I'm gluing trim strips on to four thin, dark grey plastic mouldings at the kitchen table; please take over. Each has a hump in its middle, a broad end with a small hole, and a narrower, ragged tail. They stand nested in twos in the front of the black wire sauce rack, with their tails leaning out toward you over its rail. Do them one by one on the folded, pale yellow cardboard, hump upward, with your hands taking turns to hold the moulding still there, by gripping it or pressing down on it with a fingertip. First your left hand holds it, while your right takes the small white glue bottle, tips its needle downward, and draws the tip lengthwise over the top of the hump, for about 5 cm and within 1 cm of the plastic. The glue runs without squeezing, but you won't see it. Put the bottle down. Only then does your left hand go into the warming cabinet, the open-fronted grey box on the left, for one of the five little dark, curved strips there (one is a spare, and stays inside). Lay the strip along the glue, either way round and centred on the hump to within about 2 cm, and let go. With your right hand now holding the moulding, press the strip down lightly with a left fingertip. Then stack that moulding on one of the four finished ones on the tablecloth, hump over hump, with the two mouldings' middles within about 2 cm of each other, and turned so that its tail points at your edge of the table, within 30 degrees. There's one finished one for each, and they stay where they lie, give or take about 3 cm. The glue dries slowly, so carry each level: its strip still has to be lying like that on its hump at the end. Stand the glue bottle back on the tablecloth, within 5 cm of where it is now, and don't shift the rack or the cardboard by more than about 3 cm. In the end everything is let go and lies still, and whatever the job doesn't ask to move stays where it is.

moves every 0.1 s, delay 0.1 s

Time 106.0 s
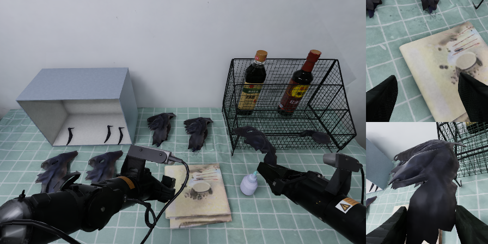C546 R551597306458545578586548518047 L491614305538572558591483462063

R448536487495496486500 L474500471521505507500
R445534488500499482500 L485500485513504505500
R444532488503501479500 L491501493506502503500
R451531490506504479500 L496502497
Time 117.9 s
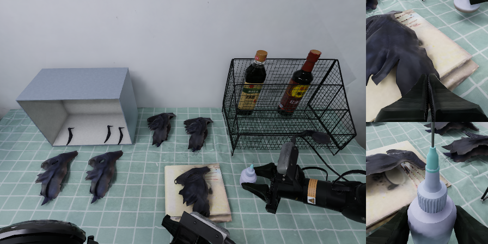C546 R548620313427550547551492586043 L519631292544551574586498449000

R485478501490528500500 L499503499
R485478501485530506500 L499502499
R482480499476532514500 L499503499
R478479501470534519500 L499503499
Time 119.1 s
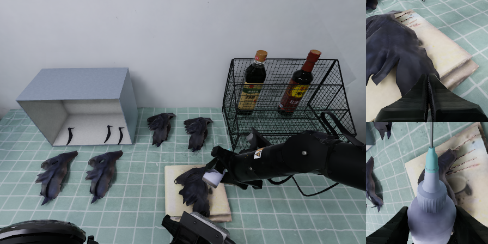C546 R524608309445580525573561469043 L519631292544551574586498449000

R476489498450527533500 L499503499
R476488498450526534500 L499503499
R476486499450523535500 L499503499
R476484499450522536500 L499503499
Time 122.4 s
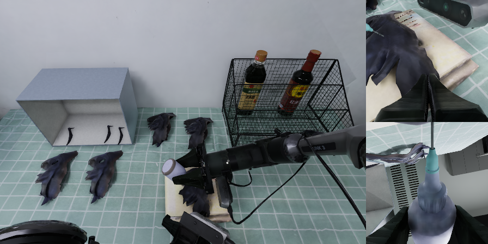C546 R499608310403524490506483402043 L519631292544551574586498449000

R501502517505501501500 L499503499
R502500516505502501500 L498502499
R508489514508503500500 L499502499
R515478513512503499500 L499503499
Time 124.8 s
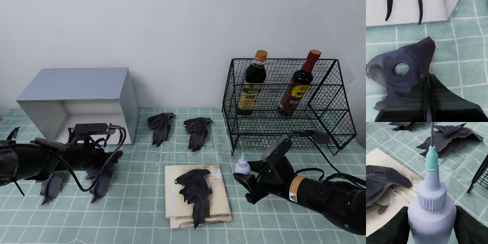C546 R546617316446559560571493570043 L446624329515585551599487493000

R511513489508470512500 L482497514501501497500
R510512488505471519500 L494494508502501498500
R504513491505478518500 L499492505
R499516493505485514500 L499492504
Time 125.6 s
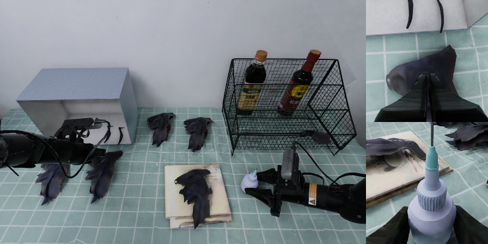C546 R552630314418542540543498590043 L440625333520585550598481492000

R497500497 L499494503
R498500497 L499496502
R497500497 L499498501
R497500497
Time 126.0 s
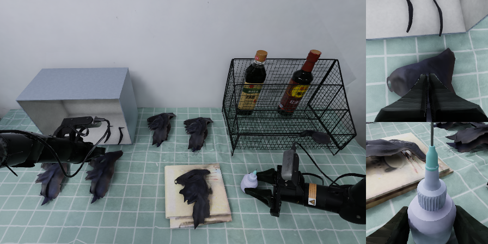C546 R552630314418541540542497591043 L440624334520584551598482492000

R498500497
R499500497
R499500498
R499500498
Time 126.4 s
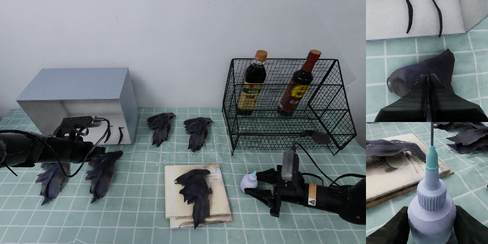C546 R552630314418541540541495591043 L440624334520584551598482492000

R499500498
R499500499499500500522 L500500500500500500522
R500500499499500500522 L500500500500500500522
R500499500500500501514 L500500500500500500513
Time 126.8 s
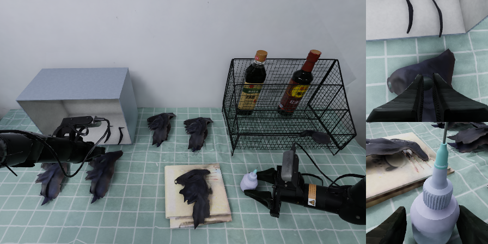C546 R552631314418541539541496591056 L440624334520584551598482492014

R499497501
R499496501
R499496501
R499496501
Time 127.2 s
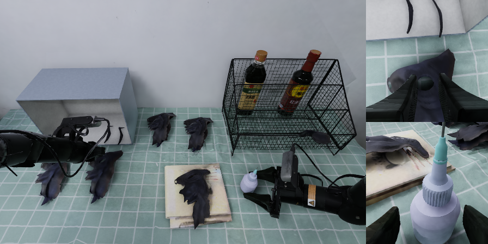C546 R552631314418542539541496591063 L440624334520584551598482492021

R510489495500506501500 L500505512
R521482490500512500500 L500510525
R527479488500516500500 L499516538
R527479488501516500500 L500520543
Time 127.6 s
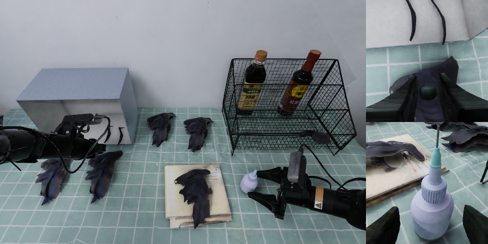C546 R556627312421541545548496588063 L439625339519583552598482493021

R518487493501511500500 L502519538
R509493497501505500500 L502517531
R503497499 L502512517
R501498499 L502508507
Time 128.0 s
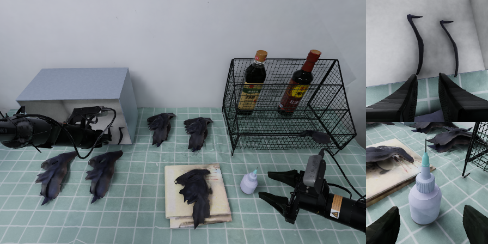C546 R561624310426541554557496582063 L438630351519583552598482493021

R501499499 L502505501
L502504500
L502505500
L501504500
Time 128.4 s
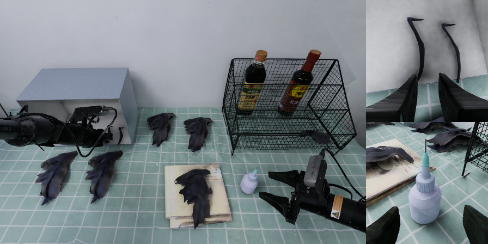C546 R561623310426540554558496582063 L439631352519583552598482493021

L501502500
hold
hold
hold
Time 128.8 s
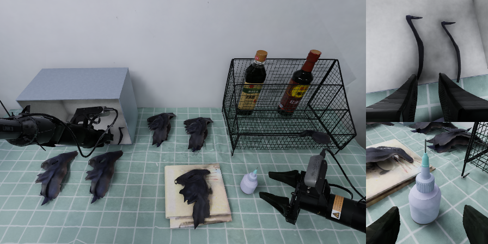C546 R561623310426540554558496581063 L439631352519584551598482492021

hold
R500500500500500499460 L500503510
R500500500500500499460 L500505520500499500500
R500500500500500500460 L500507523
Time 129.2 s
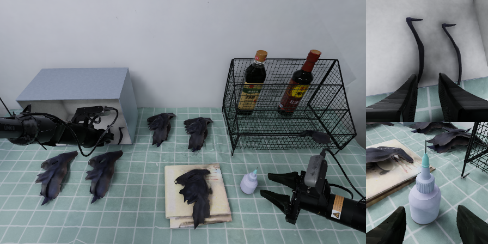C546 R561623310427540555558495581041 L439632354519584551598482493021

R500501500499500500469 L500508521500498500500
R500501500499500500482 L500510515
L500511510
L500507505
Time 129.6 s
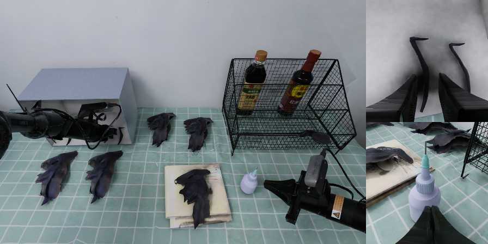C546 R561623310427540555558495581000 L439634360518583552598482494021

L500507501
L500507498
L500507497
L500507497
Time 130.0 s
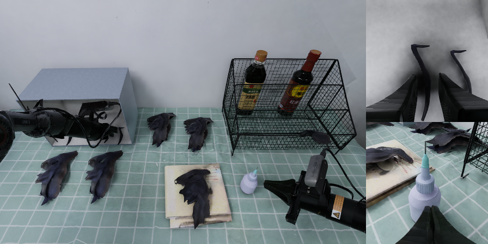C546 R561623310427540555558495581000 L438634362518583553598482494021

L500507497
L500507497
L500507497
L500506497
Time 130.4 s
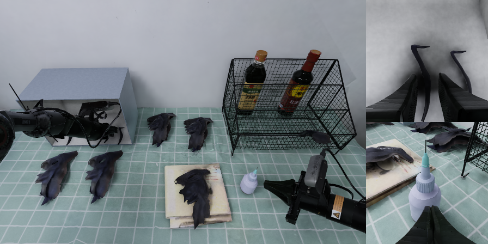C546 R562623310427541554558496581000 L438634362518583553598482494021

L500506497
L500506497
L500506497
L500505497
L500505497
L500505497
L500505497
L500505497
L500505497
R500500500500500500506 L500505497499500500495
L500505497499500500495
L501505497499500500492
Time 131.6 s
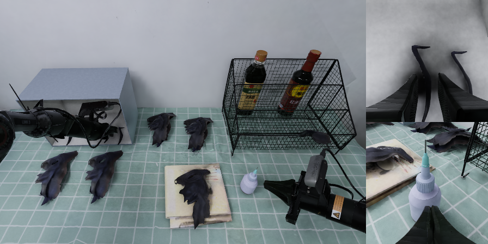C546 R562623310427541554558496581000 L438634362518583554598483494018

L502505496498500499493
L502505496498501499494
L502504496498501499495
L503504496498501499495
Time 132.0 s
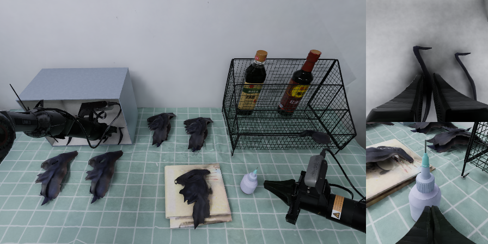C546 R562623310427541554558496581000 L437635363516582554599484495009

L503504496498501499495
L503504496498501499495
L503503496499501499495
R500494502504501492500 L503494487499501499506
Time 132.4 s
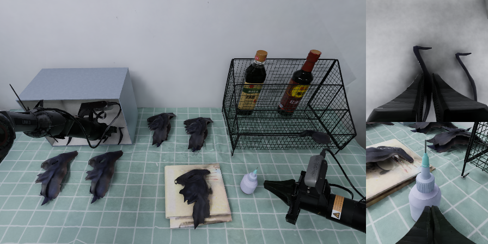C546 R562623310427541554558496581000 L437635363516582554598483496007

R501488503508502485500 L503484478
R501479504512504478500 L504477459
R502475506514506474500 L504473445
R503468508515510475500 L508463439
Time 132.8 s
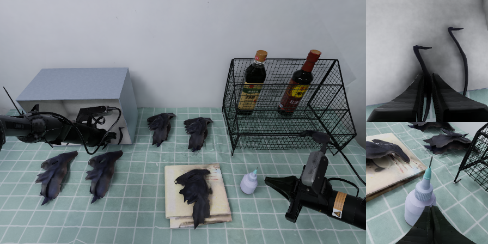C546 R561618310435547559555476580000 L440634352518585549598482496007

R505462509515513478500 L513454441505500500500
R506452511512518486500 L529454453506497501500
R506445512509522494500 L545460463507496501500
R505438514499525505500 L548469476507496501500
